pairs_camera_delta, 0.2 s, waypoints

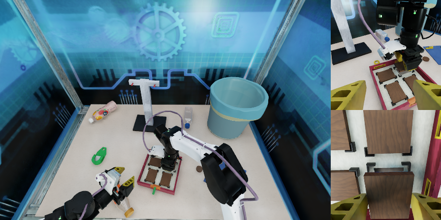R 22 266 792, -3 68 73, 26 -70 66, 45. L -149 252 614, 59 -45 67, 80 43 -42, 52. Camera 807, -1 -69 -72

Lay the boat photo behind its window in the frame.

R: position x=+3 y=+1 z=+4 rotation rx=+0.9 ry=+0.9 rz=-0.3 grip=-45 | L: position x=+0 y=+0 z=+0 grip=-1
